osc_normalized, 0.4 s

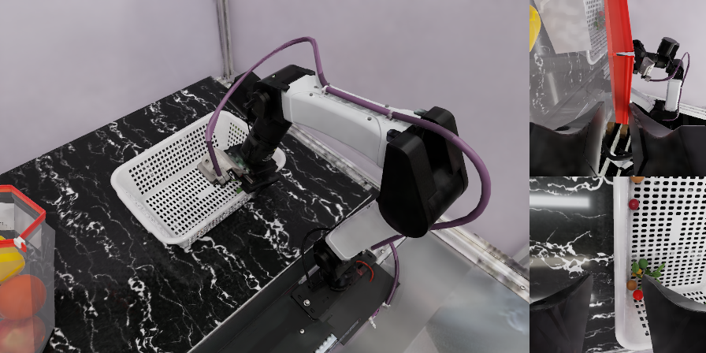R 231 -254 144, 15 47 -87, 98 5 20, 50. L 355 203 281, 23 -91 -34, 9 -32 94, 25. Camera -126 2 698, 48 -42 -77, -66 -75 0

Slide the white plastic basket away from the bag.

[0.000, 0.000, 0.000, 0.000, 0.000, 0.000, -0.13, 0.000, 0.000, 0.000, 0.000, 0.000, 0.000, 1.00]
